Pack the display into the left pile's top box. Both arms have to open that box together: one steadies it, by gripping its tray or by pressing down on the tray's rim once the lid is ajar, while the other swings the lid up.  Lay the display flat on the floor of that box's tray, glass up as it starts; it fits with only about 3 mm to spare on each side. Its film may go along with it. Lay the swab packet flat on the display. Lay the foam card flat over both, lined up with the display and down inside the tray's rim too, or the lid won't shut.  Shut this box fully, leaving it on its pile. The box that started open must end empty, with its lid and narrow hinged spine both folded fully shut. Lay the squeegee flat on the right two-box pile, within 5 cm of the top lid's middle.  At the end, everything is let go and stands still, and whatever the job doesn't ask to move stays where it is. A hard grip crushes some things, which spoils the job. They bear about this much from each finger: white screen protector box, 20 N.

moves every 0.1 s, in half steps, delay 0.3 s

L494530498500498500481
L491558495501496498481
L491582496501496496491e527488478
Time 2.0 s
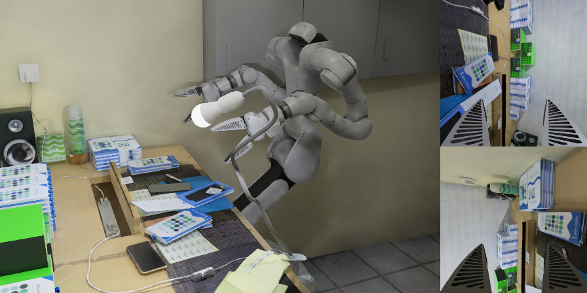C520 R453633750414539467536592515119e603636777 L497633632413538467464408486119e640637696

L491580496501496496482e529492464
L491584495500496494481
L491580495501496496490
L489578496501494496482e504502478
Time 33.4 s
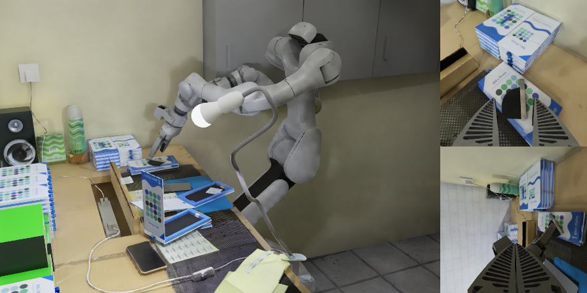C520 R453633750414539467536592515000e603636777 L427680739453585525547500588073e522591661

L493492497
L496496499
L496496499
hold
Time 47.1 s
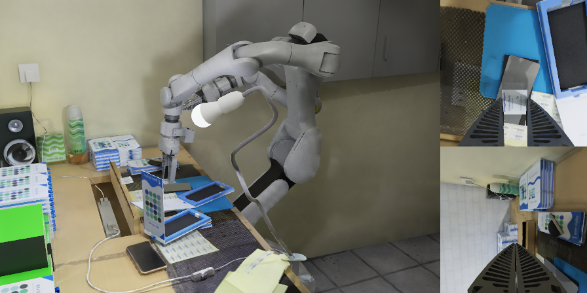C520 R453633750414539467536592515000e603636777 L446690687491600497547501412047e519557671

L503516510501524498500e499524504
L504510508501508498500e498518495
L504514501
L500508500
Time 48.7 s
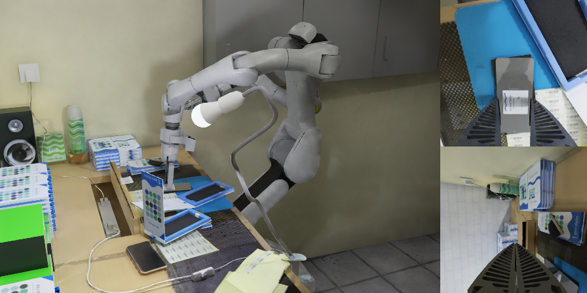C520 R453633750414539467536592515000e603636777 L446696688490600498521500402063e518565674

L495492496
L497496497
L497496497
hold
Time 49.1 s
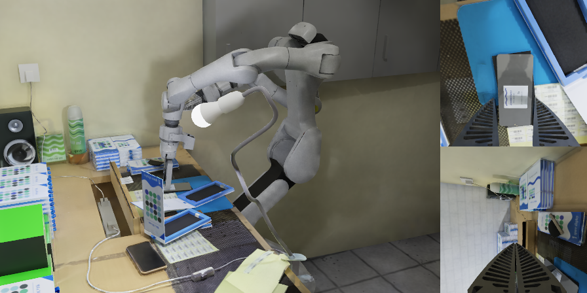C520 R453633750414539467536592515000e603636777 L445694688489599498521500402074e518563673

hold
hold
L501506498
L503512499
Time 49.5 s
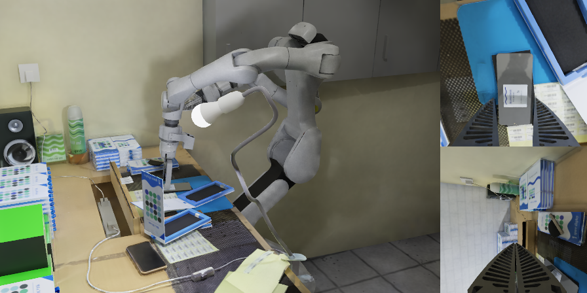C520 R453633750414539467536592515000e603636777 L444694688488599498521500402074e518563673

L502514501
L502514501
L503512499
L501514498
L503516499
L501512498
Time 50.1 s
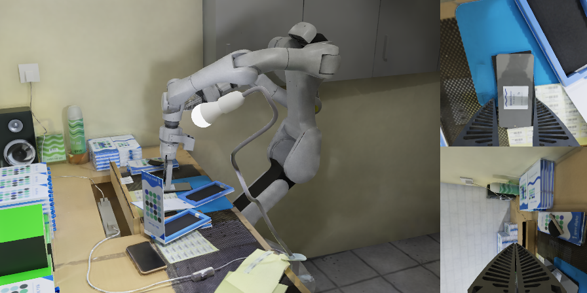C520 R453633750414539467536592515000e603636777 L444695688488599498521500402074e518564673

L501508496
L501504496
L503504497
L503504499
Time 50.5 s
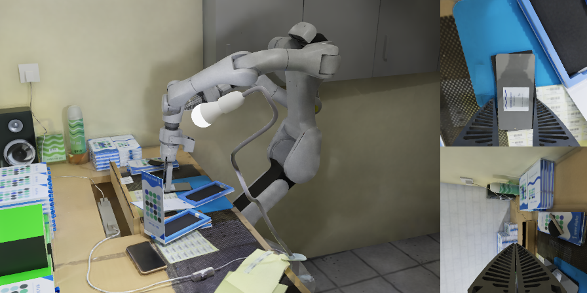C520 R453633750414539467536592515000e603636777 L444697688488599498521500402074e518565674

L501504496
hold
hold
hold
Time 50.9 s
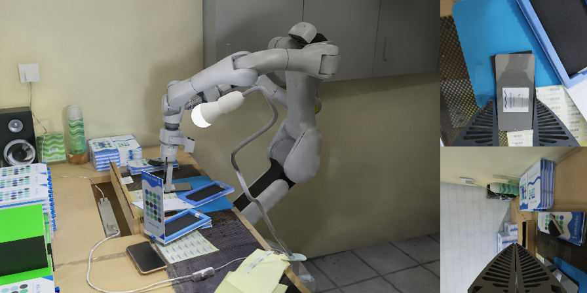C520 R453633750414539467536592515000e603636777 L445697688489599498521500402074e518565674

hold
hold
L500502500
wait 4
L500500500498500499495
L500500500498500499495
L502502501498500499492
L503502503500500500492
L503502503500500500495
L503500503501500498495
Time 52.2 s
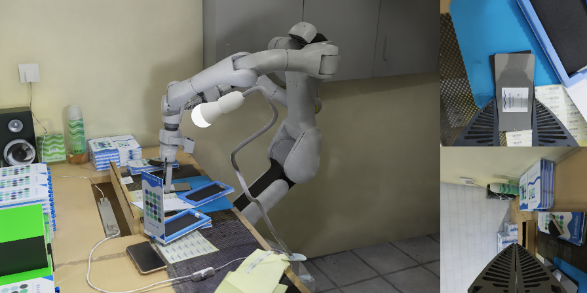C520 R453633750414539467536592515000e603636777 L444697687488599497521499402070e518566674

L503500503501500498506
L503502503
L503502503
L503500503
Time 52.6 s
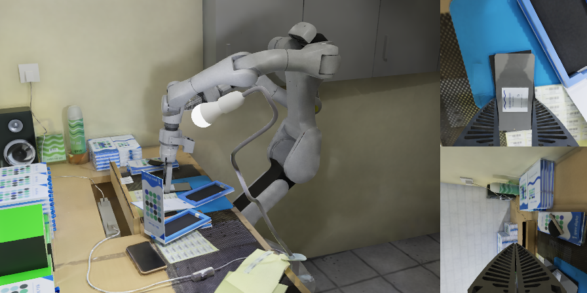C520 R453633750414539467536592515000e603636777 L444697687488599497521499402069e518566674

L503500503
L503502503
L503502503
L503500503
L505458498
L507414494
L503412465499492504500
L505438442499486504500
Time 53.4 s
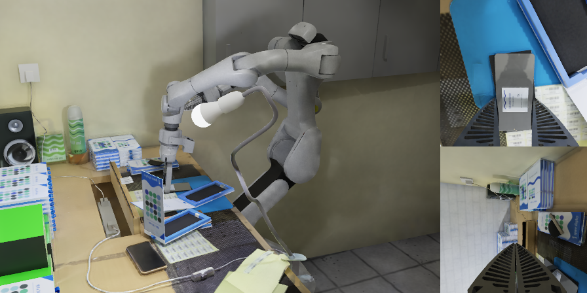C520 R453633750414539467536592515000e603636777 L445697687489599497521499402069e518565674

L509460435499486504500
L513474432499484504500
L516484429499482504500
L516488429499482502500
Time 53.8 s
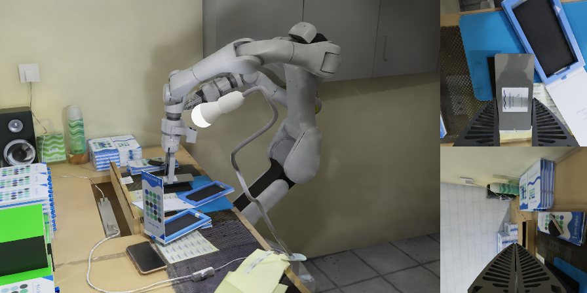C520 R453633750414539467536592515000e603636777 L448685681489599496526499404069e520552665

L515490431499482502500
L516490429499480504500e523482444
L516490429499482504500e525484443
L517490427499482502500
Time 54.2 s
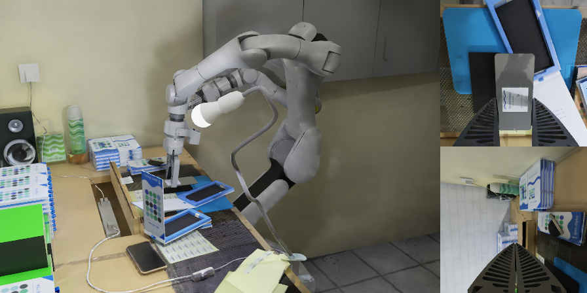C520 R453633750414539467536592515000e603636777 L452683667489599494537498407069e524546655

L517490425499482502500
L518490428499482504500
L518490430499480504500
L516490429499480504500
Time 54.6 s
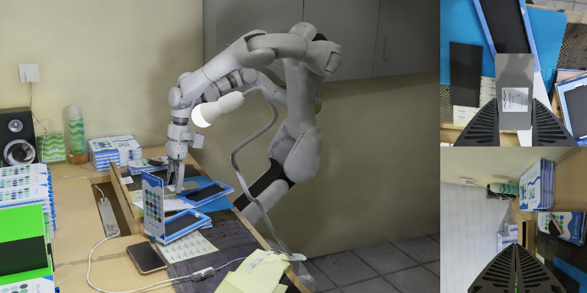C520 R453633750414539467536592515000e603636777 L456683653488599492548498412069e528544646

L516490429499482502500
L516490429499482502500
L517492427499482502500
L518492428499482504500
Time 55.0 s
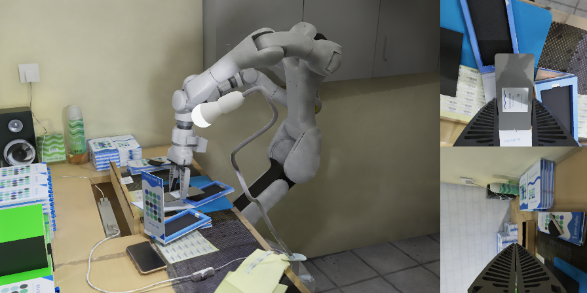C520 R453633750414539467536592515000e603636777 L461682639488599489559498419069e532542638

L510494429499484504500
L499496427501486503500
L496500424499488502500
L494510431500494500500
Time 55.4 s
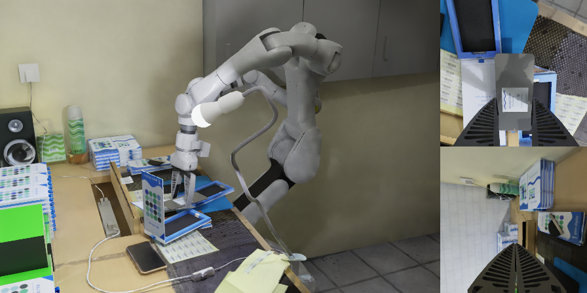C520 R453633750414539467536592515000e603636777 L465682625489599488568499427069e536541633

L487512444
L484512456
L484510468
L486508475
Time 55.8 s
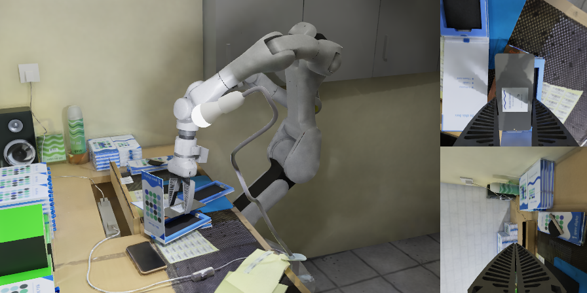C520 R453633750414539467536592515000e603636777 L464683611488598487573499431069e537545630

L491504484
L494508493
L493510497
L494512500
